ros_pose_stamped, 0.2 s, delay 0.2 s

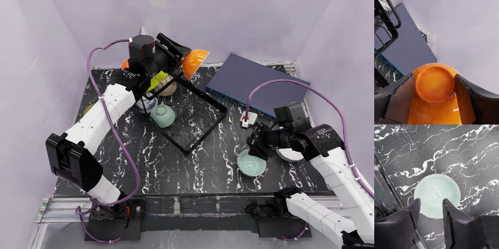R 168 -183 193, 30 56 -77, 89 -45 3, 30. L 445 49 359, 85 -46 -24, 0 -46 89, 53. Camera -126 25 850, 51 2 -86, 0 -100 -2
right_pose: {position: {x: 0.1679, y: -0.1828, z: 0.1928}, orientation: {x: -0.799, y: -0.498, z: -0.293, w: 0.166}}
right_gripper: {position: 0.0301}
left_pose: {position: {x: 0.4453, y: 0.0488, z: 0.3594}, orientation: {x: 0.746, y: 0.254, z: 0.417, w: 0.454}}
left_gripper: {position: 0.0532}

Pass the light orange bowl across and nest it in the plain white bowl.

right_pose: {position: {x: 0.1729, y: -0.1400, z: 0.2358}, orientation: {x: -0.770, y: -0.460, z: -0.383, w: 0.218}}
right_gripper: {position: 0.0295}
left_pose: {position: {x: 0.3881, y: 0.0290, z: 0.3571}, orientation: {x: 0.642, y: 0.346, z: 0.421, w: 0.539}}
left_gripper: {position: 0.0349}
